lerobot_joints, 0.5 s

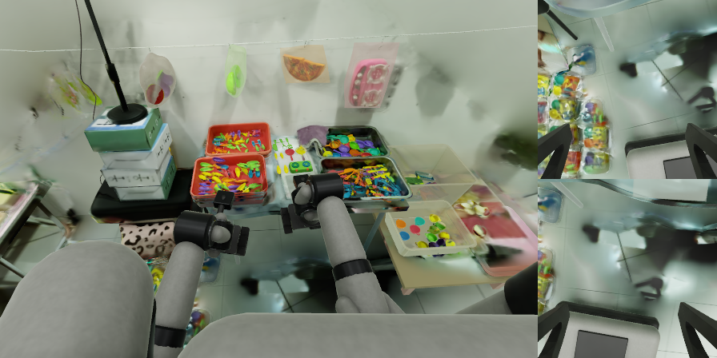R joints 11 -13 -18 -104 -15 83 2, 497 -32 118, 32 7 -95, 19 -98 -1, 89. L joints 22 19 -5 -133 7 77 -2, 440 179 128, 47 -7 -88, -17 -99 -1, 89. Torso joints 520. Base. Camera 65 59 739, 70 1 -71, 1 -100 -1
{"right_j1.pos": 10.8, "right_j2.pos": -13.2, "right_j3.pos": -17.7, "right_j4.pos": -104.3, "right_j5.pos": -14.8, "right_j6.pos": 83.3, "right_j7.pos": 2.0, "right_grip.pos": 99, "left_j1.pos": 22.5, "left_j2.pos": 18.6, "left_j3.pos": -4.8, "left_j4.pos": -133.4, "left_j5.pos": 6.6, "left_j6.pos": 77.1, "left_j7.pos": -1.5, "left_grip.pos": 99, "t1.pos": 520.0, "forward.pos": 0.0, "left.pos": 0.0, "turn_left.pos": 0.0}

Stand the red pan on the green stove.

{"right_j1.pos": 10.8, "right_j2.pos": -13.2, "right_j3.pos": -17.7, "right_j4.pos": -104.3, "right_j5.pos": -14.8, "right_j6.pos": 83.3, "right_j7.pos": 2.0, "right_grip.pos": 99, "left_j1.pos": 22.5, "left_j2.pos": 18.6, "left_j3.pos": -4.8, "left_j4.pos": -133.4, "left_j5.pos": 6.6, "left_j6.pos": 77.1, "left_j7.pos": -1.5, "left_grip.pos": 99, "t1.pos": 520.0, "forward.pos": 24.9, "left.pos": 3.0, "turn_left.pos": -0.3}
